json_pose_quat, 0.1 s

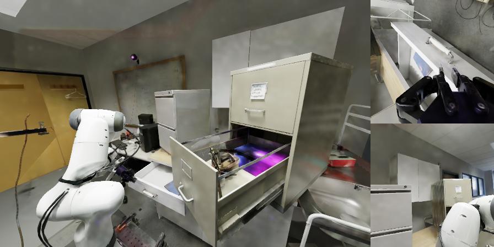R 350 291 4, 36 -66 -66, -26 61 -75, 20. Camera -86 -495 639, 81 54 -24, 54 -84 -5
{"arm": {"position": [0.350, 0.291, 0.004], "rotation": [0.117, -0.196, 0.890, -0.395], "gripper": 0.020}}

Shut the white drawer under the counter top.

{"arm": {"position": [0.337, 0.307, -0.021], "rotation": [0.155, -0.264, 0.851, -0.427], "gripper": 0.012}}
